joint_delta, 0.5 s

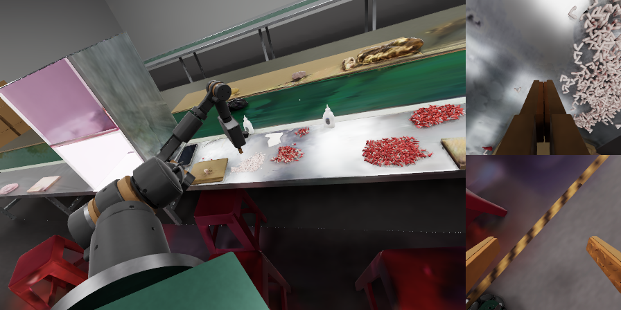R joints 116 -88 73 76 -8 -51 -157, 488 -421 -325, 48 0 -88, -4 -100 -1, 72. L joints -118 -32 76 -100 -60 112 8, 437 762 34, 0 0 -100, -16 -99 0, 0. Base. Head 63 49. Camera 207 42 545, 21 80 -56, 82 -46 -34

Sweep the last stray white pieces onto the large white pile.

L494539490614497462655500 B500500500 E499500
